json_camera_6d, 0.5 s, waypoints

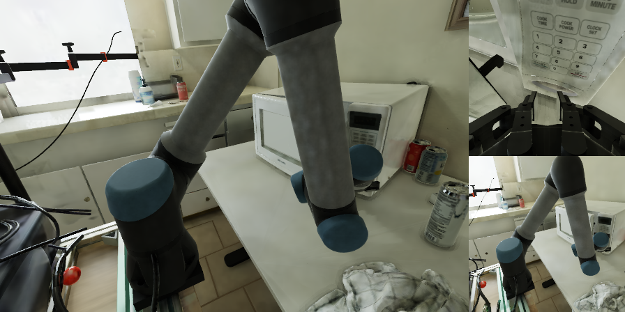R 380 101 713, 38 31 87, 89 11 -43, 26. Camera 469, -9 -90 -42
{"arm": {"position": [0.380, 0.101, 0.713], "rotation": [0.236, -0.942, 0.238, 0.895, 0.115, -0.432], "gripper": 0.026}}

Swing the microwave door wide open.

{"arm": {"position": [0.365, 0.097, 0.692], "rotation": [0.237, -0.941, 0.243, 0.895, 0.113, -0.432], "gripper": 0.000}}
